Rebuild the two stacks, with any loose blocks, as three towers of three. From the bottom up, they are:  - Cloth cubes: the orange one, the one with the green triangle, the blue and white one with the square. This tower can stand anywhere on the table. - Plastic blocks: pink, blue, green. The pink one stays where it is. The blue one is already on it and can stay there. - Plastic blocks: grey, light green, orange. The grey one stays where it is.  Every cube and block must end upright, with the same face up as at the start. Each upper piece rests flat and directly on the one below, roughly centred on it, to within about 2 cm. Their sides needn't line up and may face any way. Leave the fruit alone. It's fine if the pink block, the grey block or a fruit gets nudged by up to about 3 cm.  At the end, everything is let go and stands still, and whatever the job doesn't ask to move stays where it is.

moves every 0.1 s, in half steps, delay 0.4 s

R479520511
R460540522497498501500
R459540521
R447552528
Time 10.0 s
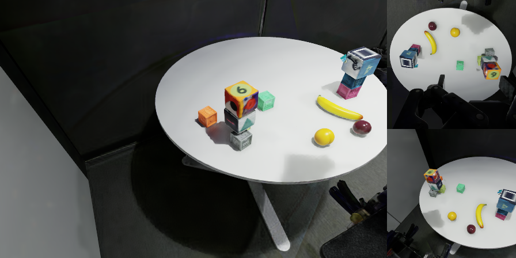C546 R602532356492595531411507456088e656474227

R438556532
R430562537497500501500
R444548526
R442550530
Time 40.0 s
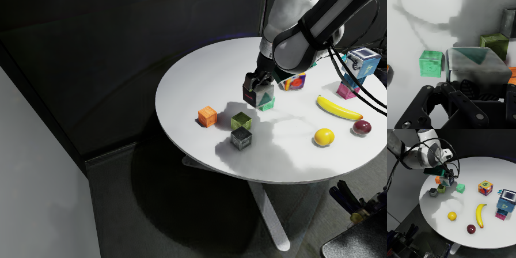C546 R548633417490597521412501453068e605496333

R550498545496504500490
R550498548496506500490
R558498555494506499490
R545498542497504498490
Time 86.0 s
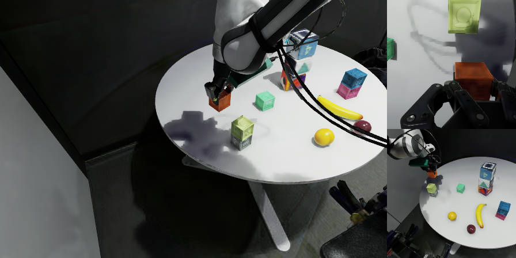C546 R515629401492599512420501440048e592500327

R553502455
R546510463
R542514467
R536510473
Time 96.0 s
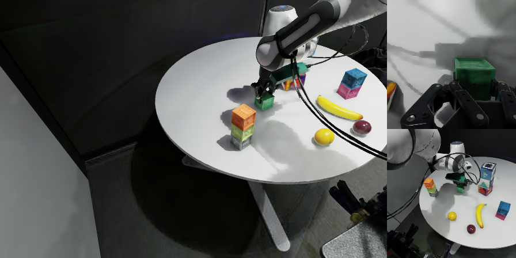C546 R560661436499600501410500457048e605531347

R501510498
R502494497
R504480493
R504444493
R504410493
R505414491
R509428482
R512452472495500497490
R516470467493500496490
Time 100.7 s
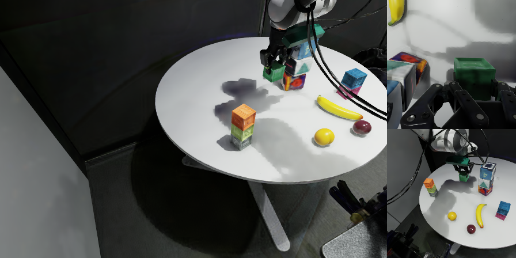C546 R568628442500600504409501458048e611509343

R605484478496494502490
R577486477499494502490
R575486481499494502490
R577486482499492502490
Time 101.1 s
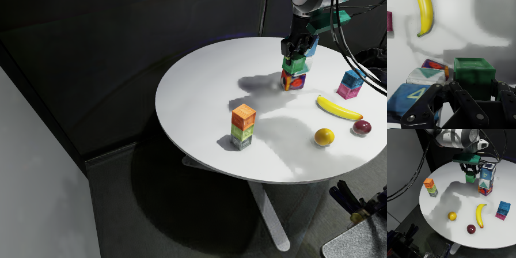C546 R585622442501600502409502459048e618501342

R589486485499492502490
R573486484501494503490
R579486486501494503490
R584486486501494503490
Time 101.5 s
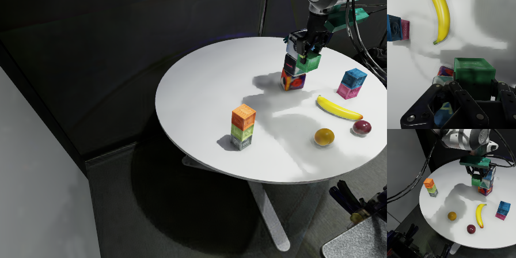C546 R597622443501600501409502459048e623499342

R593486487500494504490
R572486486500496504490
R575486485
R577488486500496504490
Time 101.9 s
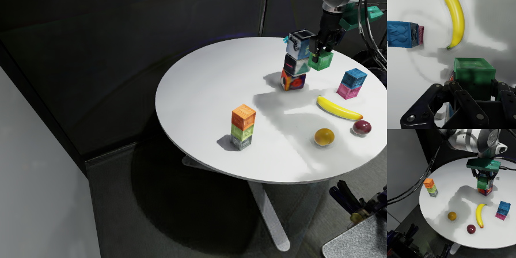C546 R609622444502600501409502458048e628498342

R586490487500494504490
R566490484500494504490
R569498486500496504490
R571504488500496504490
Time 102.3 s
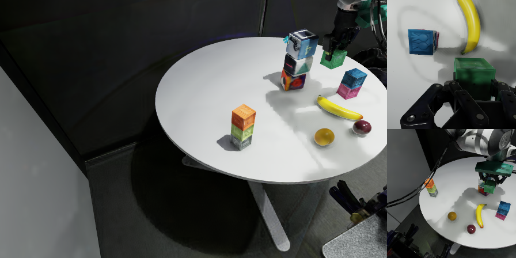C546 R621622445502600501409502458048e632498342

R577510489500496504490
R562510491501496506490
R554524493501496506490
R541532495501494506490
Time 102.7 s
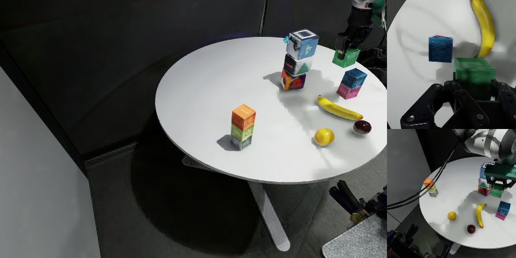C546 R632623445502600501409502458048e636498342

R533536497501494506490
R527536498501496506490
R525530501501496506490
R520520503501496506490
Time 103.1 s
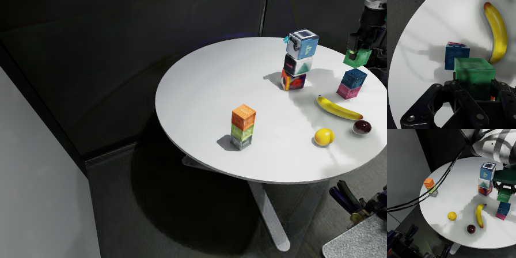C546 R642624445502600501409502458048e640499343

R514516504501496506490
R509516505501496506490
R504518505502496504490
R504520505502496504490
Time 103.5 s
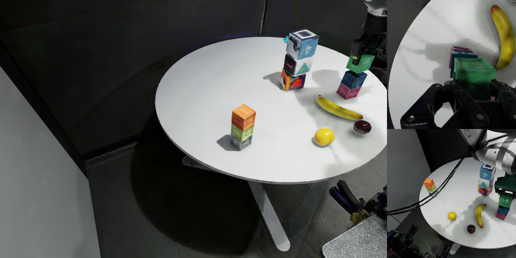C546 R646629444502600500409502458048e642501344

R504522505502496504490
R504516505502496504490
R504510505502496504490
R504504505502496504490
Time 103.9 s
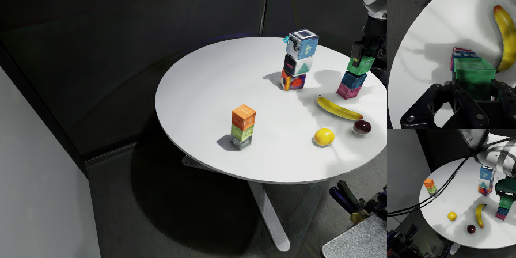C546 R647631444502600500409502458048e642503345

R505502503502496504490
R505502503502496504490
R505502503
R504502500
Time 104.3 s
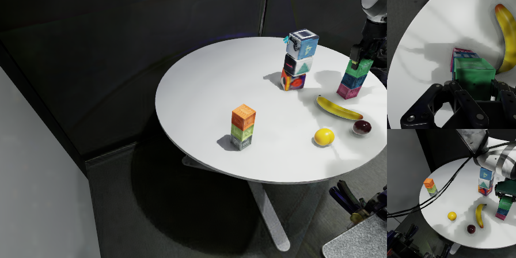C546 R647634444502600500409502458048e642504345

hold
hold
hold
hold
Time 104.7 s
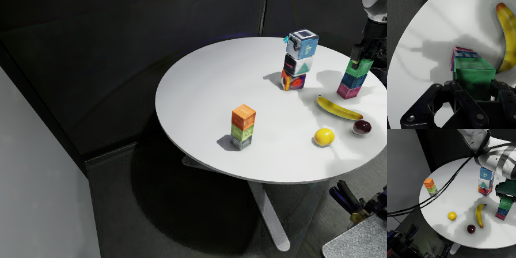C546 R647634445500600501410501457048e643504345

hold
hold
hold
hold
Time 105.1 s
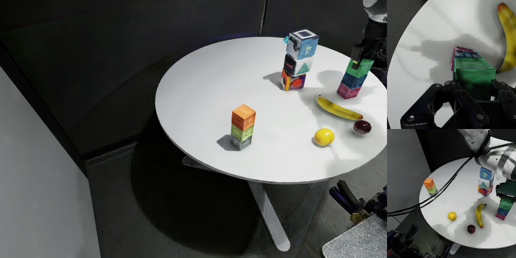C546 R647634445500600501410500456048e643504345

R501500498500500500531
R501500498500500500531
R500498500500500500531
R498498499500500500524
R498474496500500500514
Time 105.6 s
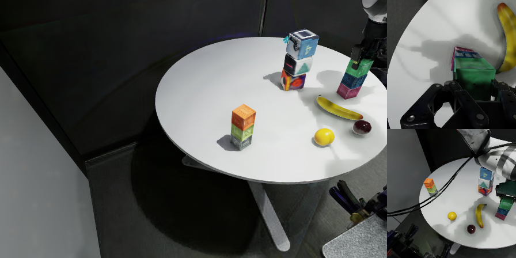C546 R647634445500600501410501456048e642504346

R497450493500500500505
R497422493
R497396489
R497374482496500500508
